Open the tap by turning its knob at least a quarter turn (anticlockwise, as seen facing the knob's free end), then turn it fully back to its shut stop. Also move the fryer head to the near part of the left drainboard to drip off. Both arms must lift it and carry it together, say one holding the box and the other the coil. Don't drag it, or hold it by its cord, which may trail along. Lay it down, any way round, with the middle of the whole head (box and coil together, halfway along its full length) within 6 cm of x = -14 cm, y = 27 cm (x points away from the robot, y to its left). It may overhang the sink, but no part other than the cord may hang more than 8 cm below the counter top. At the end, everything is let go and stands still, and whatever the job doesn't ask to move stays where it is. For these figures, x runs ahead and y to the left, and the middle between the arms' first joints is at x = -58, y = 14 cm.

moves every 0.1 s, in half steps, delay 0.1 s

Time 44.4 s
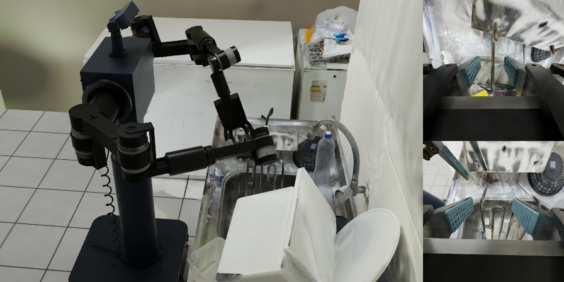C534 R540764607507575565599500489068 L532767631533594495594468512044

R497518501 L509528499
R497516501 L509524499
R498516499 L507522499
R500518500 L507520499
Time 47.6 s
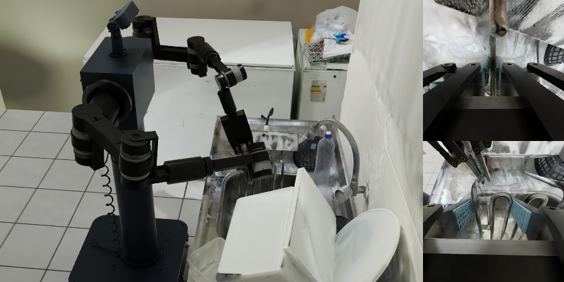C534 R540776608508575565599500489059 L537783630532594494594468510008

L500500500500500500492
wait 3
R501468507497500501490 L500476504497500503492
R503434514494500504490 L501450509492500503492
R503428523489498504490 L505444519489498504492
R503436529488498503490 L504450526489500506492
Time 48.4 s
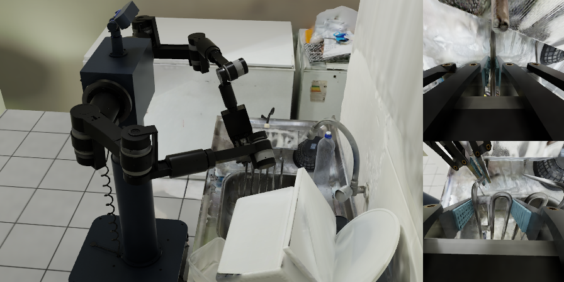C534 R539765611505579561599504487059 L537774632529595488595472513008

R505442535486498503490 L504454532486500507492
R503444538485498504490 L505456535484500506492
R502446542485498504490 L503458538486500507492
R501448544485498504490 L502460540486500507492
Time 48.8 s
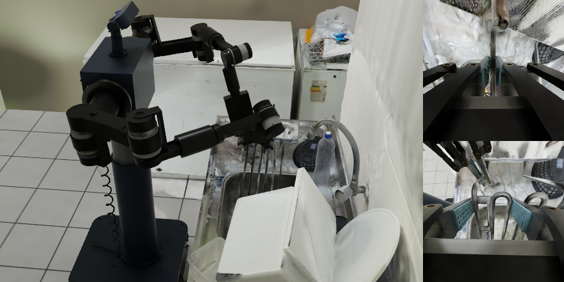C534 R540754619501585552599508486059 L536765639524594478597479515008

R498470530492496503490 L500478524491502505492
R497492512 L501494507
hold
hold
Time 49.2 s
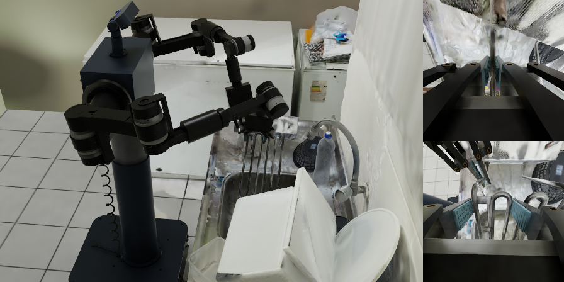C534 R540751621500587550599508486059 L536763641522594475597481516008

hold
hold
hold
hold
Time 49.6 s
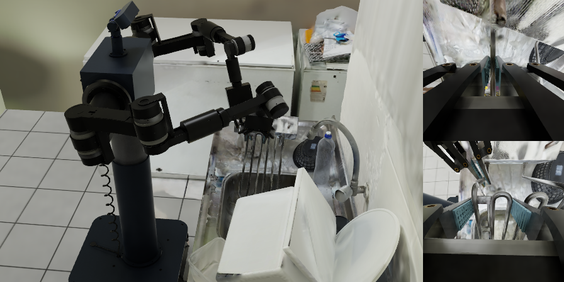C534 R540751622500587550599508487059 L536763641522594475597481516008

hold
hold
hold
hold
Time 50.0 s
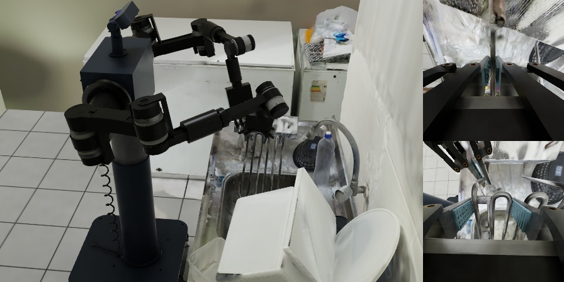C534 R540751622500586550599508487059 L536763641522594475597481516008

hold
hold
hold
hold
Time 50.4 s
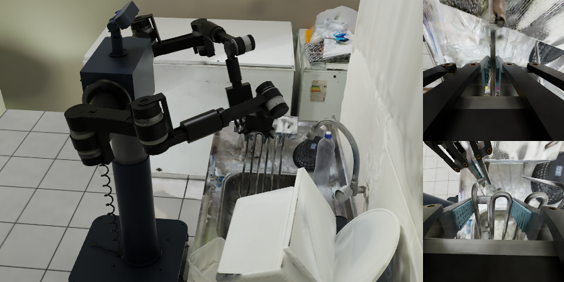C534 R540751622500586550599508487059 L536763641522594475597481516008

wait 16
R498494510497500501490 L496496509
R496488520 L495492517497500501492
R496486524495500502490 L495490522495500502492
R496484524 L495490522495498502492
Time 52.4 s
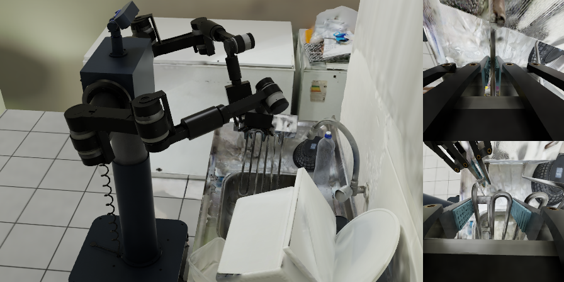C534 R539749625499588548599508487059 L536762645521594473597482516009

R495484522495502502490 L496490524495498502492
R494486524 L495488522495500502492
R493488525497500503490 L494492524
R492492525 L492496525498500504492
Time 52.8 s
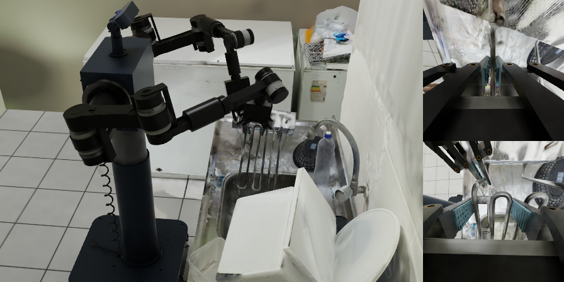C534 R538746630498589545599509486059 L534760649520593470597484516009

R488494528497500501490 L490496524
R489494526 L489496526497498501492
R489494526497500501490 L489496526
R492494525 L492496525497498501492
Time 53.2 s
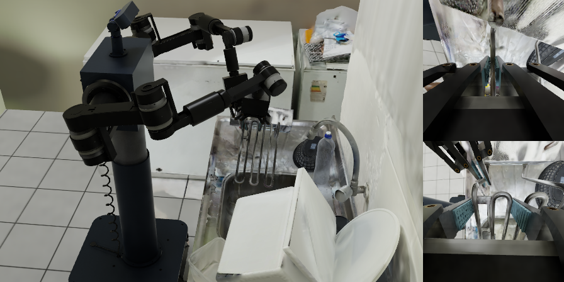C534 R536745636497590544599509487059 L532759654519593469598485517009

R490498524 L491498522
R488500523497500501490 L489500526
R487500525 L488500528
R486500527 L490500528499500502492
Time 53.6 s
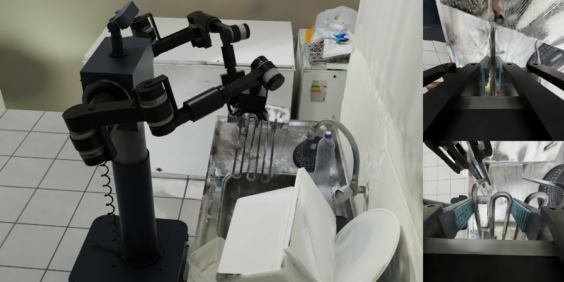C534 R534745640497590543599510486059 L530759659519593468597486517009

R487500525 L487502525
R488500523 L488500523
R489500521 L488502523
R488502523 L487504525
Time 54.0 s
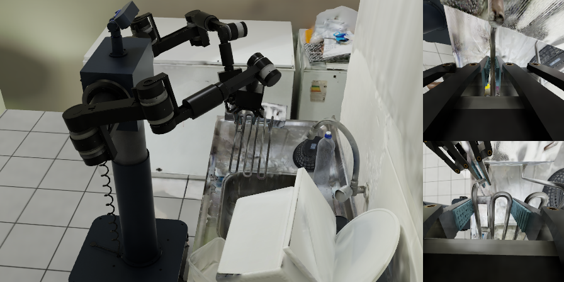C534 R531745646497590543598510486059 L527759664518593468598486516009

R487504525 L487504525
R487502525 L486502527
R487502525 L487502525
R488502523 L490504524
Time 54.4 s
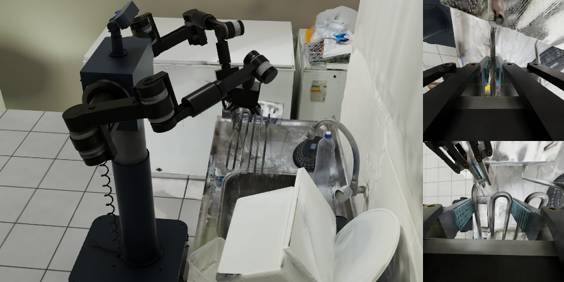C534 R529745651497590543599510486059 L524759669518593468598486517009

R486504522 L490506524
R486506522 L487506525
R488506523 L486506527
R488508523 L489506526
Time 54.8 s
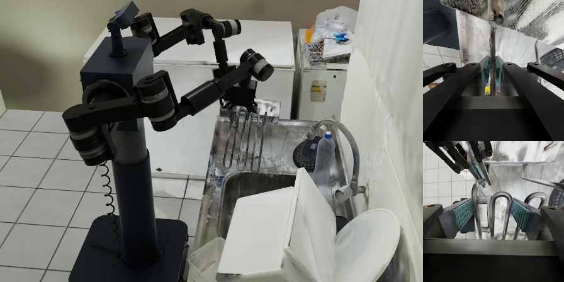C534 R526746656497590543599510486059 L521761674518593468598486516009

R489506521 L488506523
R488506519 L489506519
R492504514 L494506515
R496508509 L495508511
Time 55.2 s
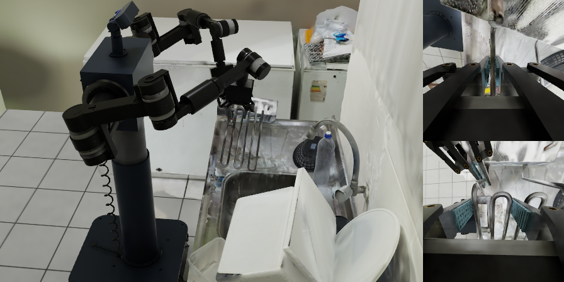C534 R524748659497590543599510486059 L520762678518593468598486516009

R495514507 L497512507
R496516505 L498512506
R497514503 L498512506
R499512502 L498510506
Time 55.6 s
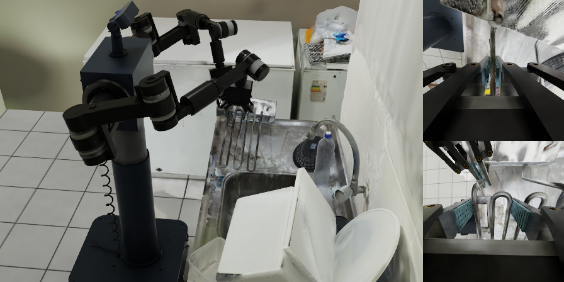C534 R523750661497590543599510486059 L519764679518593468598486516009

R499510502 L498508506
R499510502 L498508504
R497510501 L498508504
R497510501 L498508504
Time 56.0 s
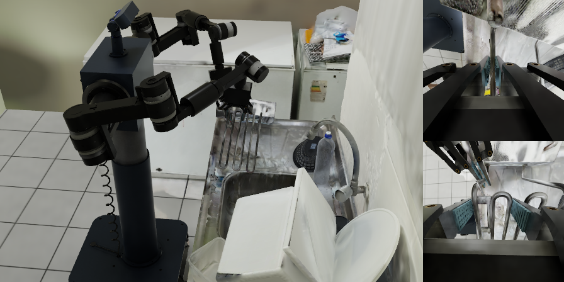C534 R523752661497590544599510486059 L519766680518593468598486516009

R499508502 L498506504
R500506500 L499504502
R500506500 L499504502
R500508500 L499504502
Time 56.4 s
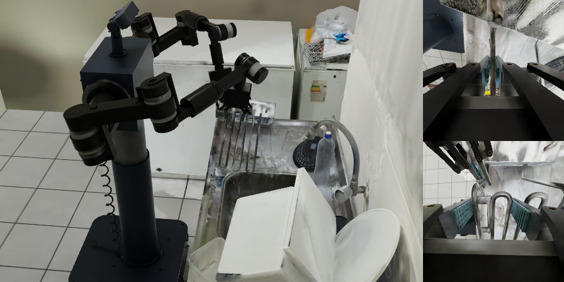C534 R523753662497590544599509487059 L519767680518593468598486516009

R500508500 L498504504
R498506499 L498504504
R497506501 L499504502
R500506500 L497506501
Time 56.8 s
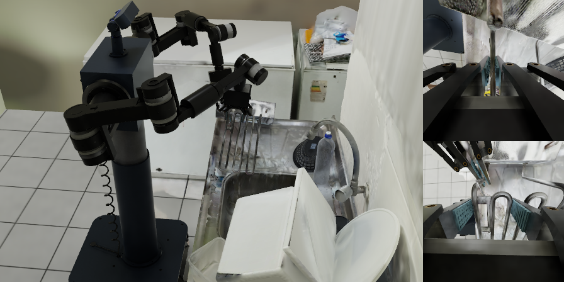C534 R523754662497590544599509487059 L519767681518593468598486516009

R500506500 L497506501
R497504501 L499504502
R499504502 L499504502
R499506502 L499504502
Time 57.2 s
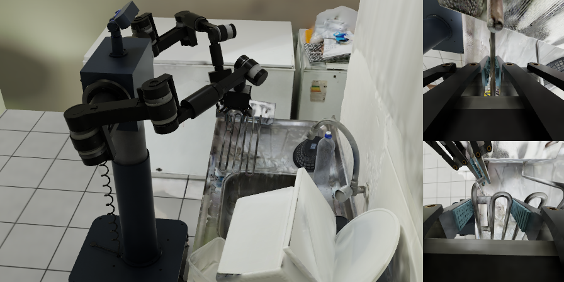C534 R523755662498590543599509486059 L519768681519593468598486516008

R497506501 L498504504
R497504501 L499504502
hold
hold
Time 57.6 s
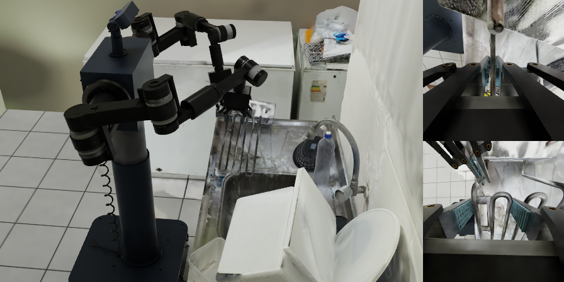C534 R523756662498590543599509486059 L519768681519593468598486516008

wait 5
R500500500499502502514 L500500500498500499536
R500500500499502502510 L500500500498500499536
R500500500500498500509 L499500502500498500532
R502500501500500500505 L498500499500498500513
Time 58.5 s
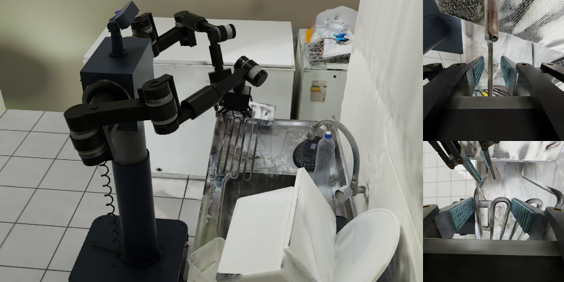C534 R522756662497590543599509487066 L519768682519593468598485516042

hold
hold
hold
hold
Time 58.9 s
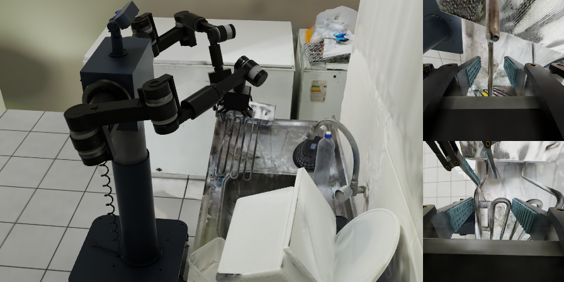C534 R522756662497590543599510487066 L519769682519593468598485517043

R498500499
R496500498
R500470485 L497464507
R501440472 L493428512
R503428467 L493414512
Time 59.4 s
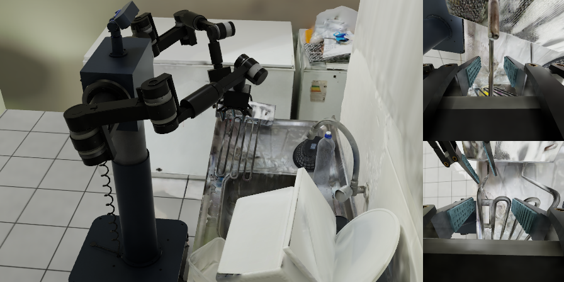C534 R522748658496590543599510487066 L517759683519593468598485517043

R503428467 L493416512
R504426465 L494414515
R504428465 L494414515
R502458479 L497450507
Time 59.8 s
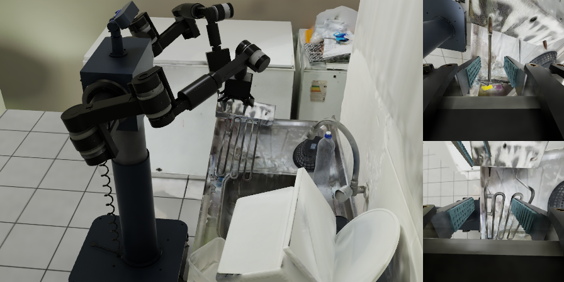C534 R522735652497591542599510487066 L516743686519593468597485517043

R502488496 L500486500
hold
hold
hold
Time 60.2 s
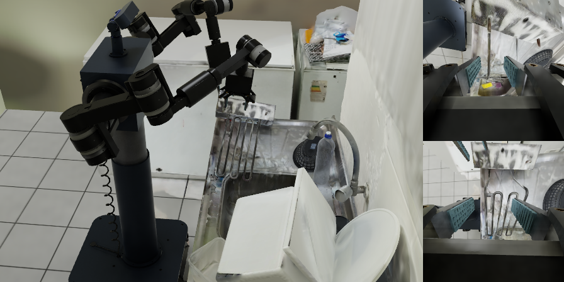C534 R523733651497590543599510486066 L516741686520593468597485517043

hold
hold
hold
hold
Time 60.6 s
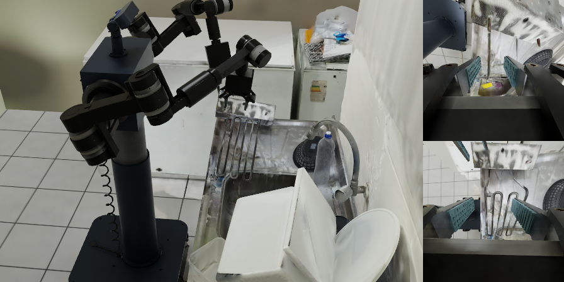C534 R523733651497590543599510486066 L516741686520593468597485517043

hold
hold
hold
hold
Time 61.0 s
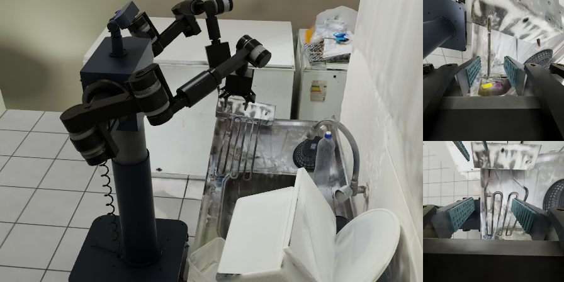C534 R523733651497590543599510486066 L516741686520593468597485517043

hold
hold
hold
hold
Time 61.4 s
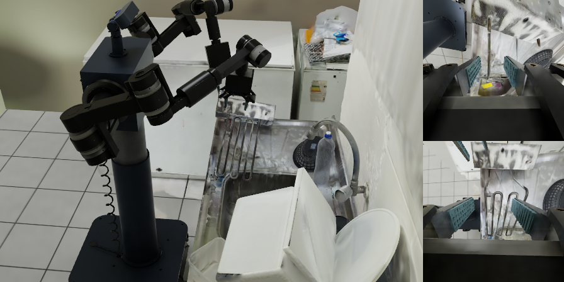C534 R523733651497590543599510486066 L516741686520593468597485517043

done
